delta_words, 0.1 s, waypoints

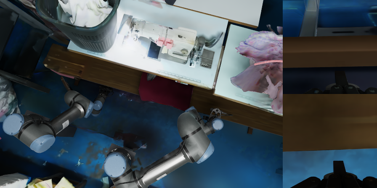R 538 1740 157, 13 97 22, 95 -6 -30, 0. L -304 2015 507, 22 59 78, 96 0 -28, 0. Camera 2155, 0 98 20, 100 0 0

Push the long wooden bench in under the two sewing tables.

R left 1 down 1 away 5 tipaway 0 close 1 L right 1 down 1 away 4 tipaway 0
